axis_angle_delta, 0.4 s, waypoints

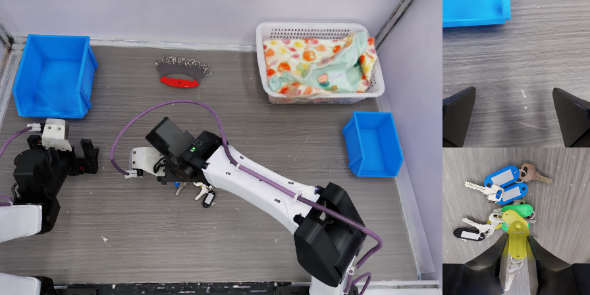R 301 2 86, 28 23 -93, 96 1 29, 21. L 371 296 39, 92 -9 -39, -8 -100 3, 89. Camera 12 -16 849, 41 -7 -91, -1 -100 7

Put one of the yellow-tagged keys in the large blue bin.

right position: 0.3 0.4 2.4; rotation: 0.86 -0.50 0.00 3.4; gripper: 1.5
left position: 0.0 0.0 0.0
